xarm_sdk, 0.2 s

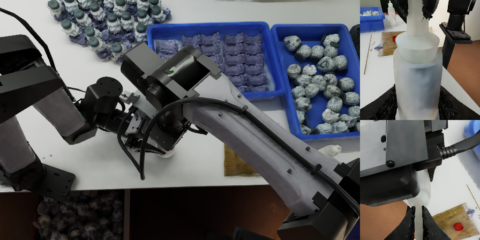R 170 23 147, 0 0 -100, 95 -31 0, 10. L 169 30 59, -5 -97 -23, -100 5 3, 45. Camera -3 -3 700, 36 2 -93, 30 -95 9
right.set_servo_cartesian([170.3, 22.9, 146.6, -179.7, -0.1, 71.9])
right.set_gripper_position(88)
left.set_servo_cartesian([169.3, 30.2, 58.9, 173.5, -76.7, -86.4])
left.set_gripper_position(407)

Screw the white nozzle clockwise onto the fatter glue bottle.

right.set_servo_cartesian([171.6, 23.8, 136.8, -179.3, 0.5, 40.0])
right.set_gripper_position(0)
left.set_servo_cartesian([169.5, 29.3, 62.8, 174.8, -77.1, -87.8])
left.set_gripper_position(0)
